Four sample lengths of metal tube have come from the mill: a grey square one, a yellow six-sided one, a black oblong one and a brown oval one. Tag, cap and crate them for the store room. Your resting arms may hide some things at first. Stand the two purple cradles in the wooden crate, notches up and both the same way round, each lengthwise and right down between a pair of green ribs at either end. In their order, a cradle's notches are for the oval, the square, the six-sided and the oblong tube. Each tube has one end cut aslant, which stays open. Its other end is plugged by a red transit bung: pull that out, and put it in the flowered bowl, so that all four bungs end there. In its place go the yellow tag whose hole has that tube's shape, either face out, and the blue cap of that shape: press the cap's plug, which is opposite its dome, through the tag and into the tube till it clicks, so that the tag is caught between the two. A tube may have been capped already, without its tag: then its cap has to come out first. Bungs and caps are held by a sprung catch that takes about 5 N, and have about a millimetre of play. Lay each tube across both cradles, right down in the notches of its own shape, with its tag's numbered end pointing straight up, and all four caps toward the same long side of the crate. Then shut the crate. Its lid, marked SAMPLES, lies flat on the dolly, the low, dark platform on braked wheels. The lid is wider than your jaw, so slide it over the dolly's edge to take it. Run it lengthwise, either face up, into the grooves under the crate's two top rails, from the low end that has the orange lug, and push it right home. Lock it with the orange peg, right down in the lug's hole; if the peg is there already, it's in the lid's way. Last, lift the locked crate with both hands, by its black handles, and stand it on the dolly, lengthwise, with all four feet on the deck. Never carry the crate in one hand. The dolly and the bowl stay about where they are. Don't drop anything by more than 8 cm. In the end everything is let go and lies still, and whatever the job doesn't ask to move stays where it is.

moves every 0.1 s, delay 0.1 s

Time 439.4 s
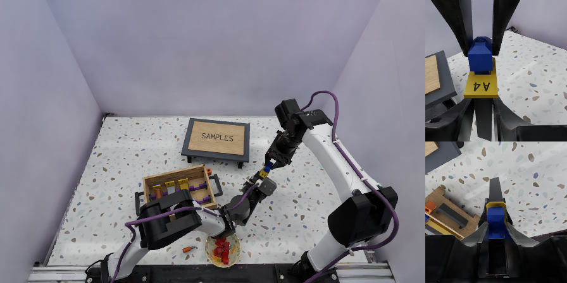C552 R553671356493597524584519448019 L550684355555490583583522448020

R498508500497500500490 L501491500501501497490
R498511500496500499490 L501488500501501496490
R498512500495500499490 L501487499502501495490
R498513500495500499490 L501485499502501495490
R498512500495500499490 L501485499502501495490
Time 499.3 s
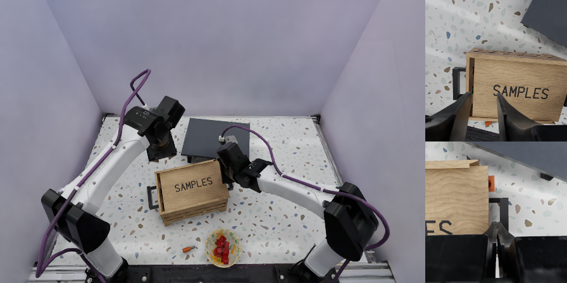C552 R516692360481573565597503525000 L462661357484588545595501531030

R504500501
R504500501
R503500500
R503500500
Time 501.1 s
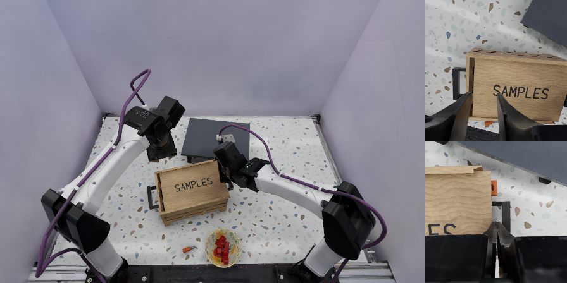C552 R514690361483572567597500525000 L462661357484588545595501531030

R491506496
R490506495
R491507495
R491507495
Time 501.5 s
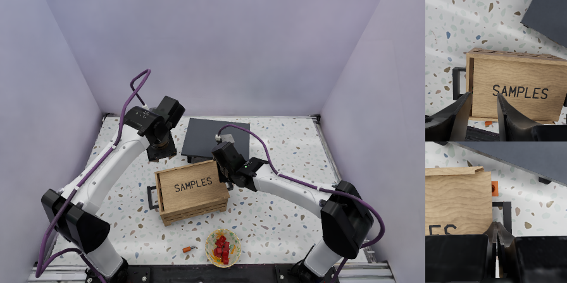C552 R514690361484572568597499524000 L462661357484588545595501531030

R492507495
R492507495
R492507495
R492507495
R493506495
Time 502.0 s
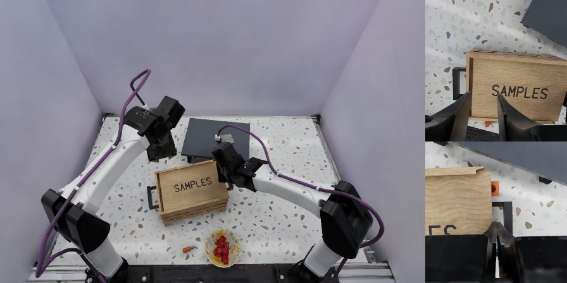C552 R513690361484572568597499523000 L462661357484588545595501531030

R494504497
R496502498
R498501499
R498500499
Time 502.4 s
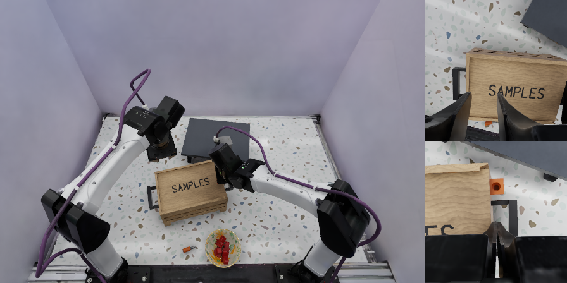C552 R512692360484573567597500523000 L462661357484588545595501531030

R498500499
R500499499
R502497500499500500500
R506493499499499499500
R509488499498499498500
R515482493496497495500
R521475487495495493500
R528472467492488487536
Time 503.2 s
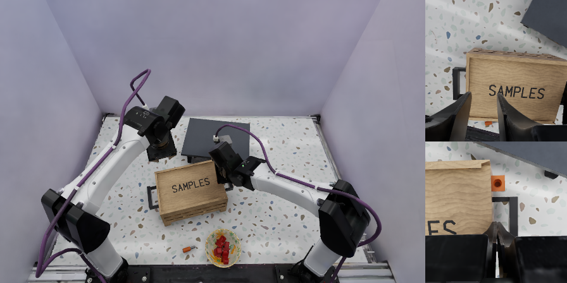C552 R512690359484575564597500525000 L462661357484588545595501531030

R535470448489481481536
R533466433489473479529
R527465423490466479500
R512470427493460481500
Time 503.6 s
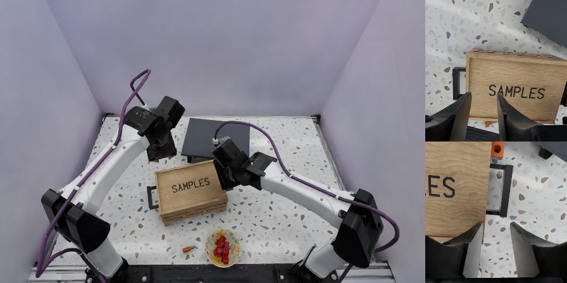C552 R517681346483582554591492541036 L462661357484588545595501531030

R502476436495457483500
R484489451496455484500
R472500460496453485500
R460518466495452483500
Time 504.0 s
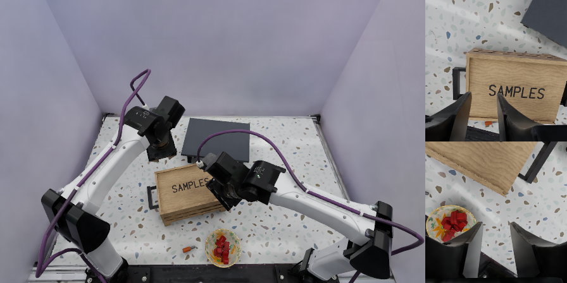C552 R512673326473587540565486574036 L462661357484588545595501531030

R453533469494450481500
R451545467494450480500
R452548465494450481500
R456548462494454484500
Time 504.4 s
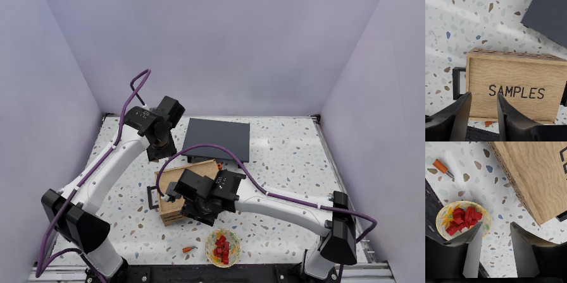C552 R495684315474594521522485596036 L462661357484588545595501531030

R459548461494458485500
R469544465495466487500
R477540469496472489500
R489529478497481491500
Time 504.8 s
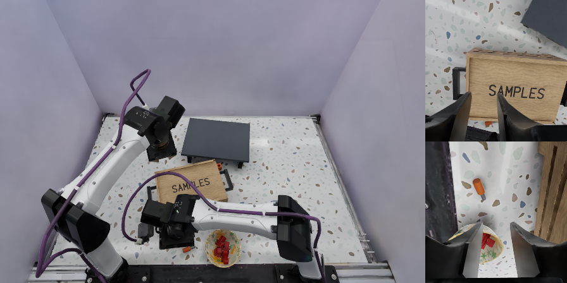C552 R480700302482598506482491598036 L462661357484588545595501531030

R495519486498487493500
R500508495499492496500
R504502500500495497500
R507499502500496497500
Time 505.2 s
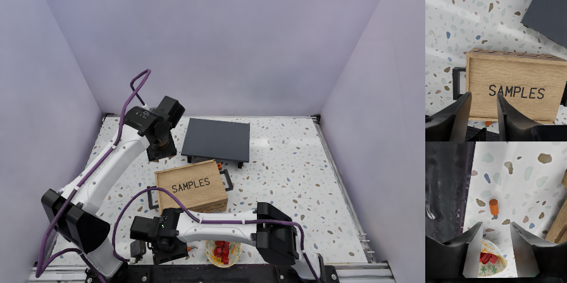C552 R476707297487599501471495596036 L462661357484588545595501531030

R507499502500497497500
R507499502500497497500
R507499502500497497500
R507499502500497497500
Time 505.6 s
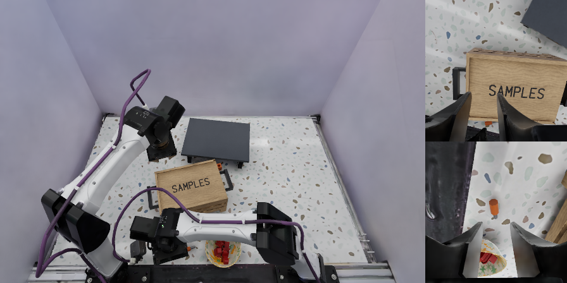C552 R476707297487599501470495595036 L462661357484588545595501531030

R505499502
R503499502
R501499502
R501500502
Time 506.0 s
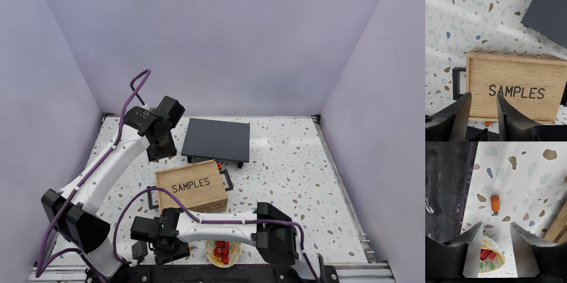C552 R478707297489599501467496594036 L462661357484588545595501531030

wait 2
R500503500
R499506501500501499500
R499513501500501497500
R499519501499501496500
R500524501499501495500
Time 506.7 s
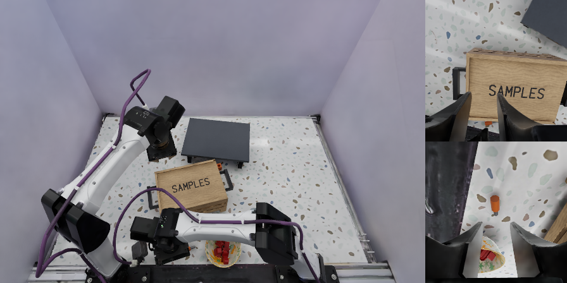C552 R478708297491600501467496594036 L462661357484588545595501531030

R500522501499501495500
R499518502499501496500
R497512502
R499510502500501498500
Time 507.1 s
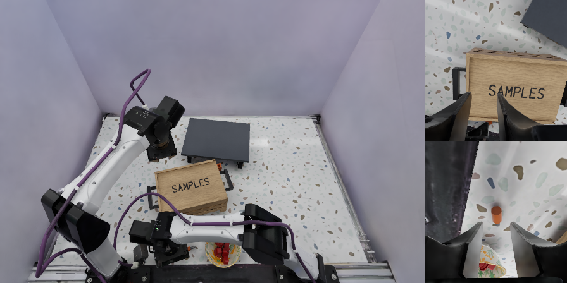C552 R478715297496600500467499594036 L462661357484588545595501531030

R500509501
R500510501500500498500
R500510501
R499511501500500498500
